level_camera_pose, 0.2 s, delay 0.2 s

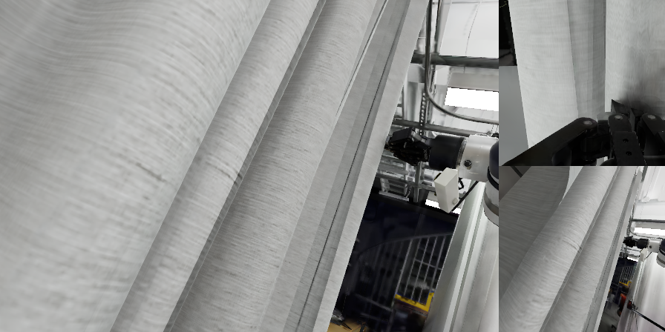R 191 -326 714, -82 -1 57, -57 -7 -82, 6. Camera 470, -9 -20 97, 91 -41 0
R548418428418499557443493418006

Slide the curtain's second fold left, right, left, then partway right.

R548420429419501559441494419000
